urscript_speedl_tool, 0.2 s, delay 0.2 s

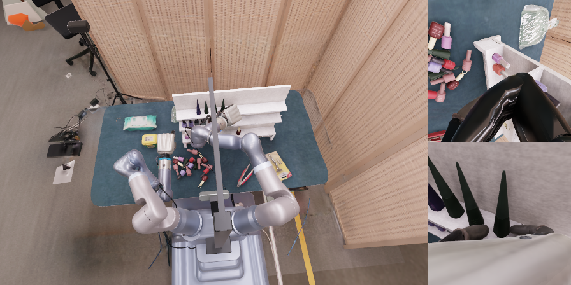R 43 942 671, -45 47 76, 86 0 51, 29, tips -12 92 117, -30 119 141, -36 77 107, -45 70 82, -59 66 70. L -212 1042 552, 29 77 56, -6 -57 82, 19, tips -1 92 112, 17 113 143, 21 79 91, 37 76 80, 50 77 62. Camera 1289, 0 89 46, 100 0 0

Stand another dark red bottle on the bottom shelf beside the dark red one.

speedl(in_tool([-0.114, -0.065, -0.078, 0.50, -0.19, -0.74]), a=5) # right
rq_move(164) # right
set_thumb([0.000, 0.000, 0.000]) # right
set_index([0.000, 0.000, 0.000]) # right
set_middle([0.000, 0.000, 0.000]) # right
set_ring([0.000, 0.000, 0.000]) # right
set_little([0.000, 0.000, 0.000]) # right
speedl(in_tool([0.000, 0.000, 0.000, 0.00, 0.00, 0.00]), a=5) # left
rq_move(191) # left
set_thumb([0.000, 0.000, 0.000]) # left
set_index([0.000, 0.000, 0.000]) # left
set_middle([0.000, 0.000, 0.000]) # left
set_ring([0.000, 0.000, 0.000]) # left
set_little([0.000, 0.000, 0.000]) # left
